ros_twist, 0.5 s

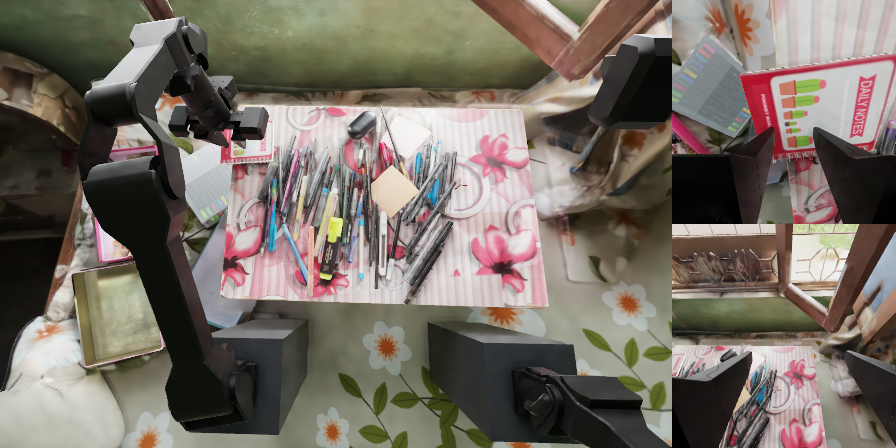R 353 -229 372, 76 1 -65, -1 -100 -2, 86. L 449 299 20, -14 -9 -99, -9 -99 10, 36. Camera 147 60 634, 21 3 -98, 1 -100 -3

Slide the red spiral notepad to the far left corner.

right_twist: {linear: {x: 0.000, y: 0.000, z: 0.000}, angular: {x: 0.00, y: 0.00, z: 0.00}}
right_gripper: {position: 0.086}
left_twist: {linear: {x: 0.042, y: -0.024, z: -0.002}, angular: {x: 0.17, y: -0.16, z: 0.09}}
left_gripper: {position: 0.036}
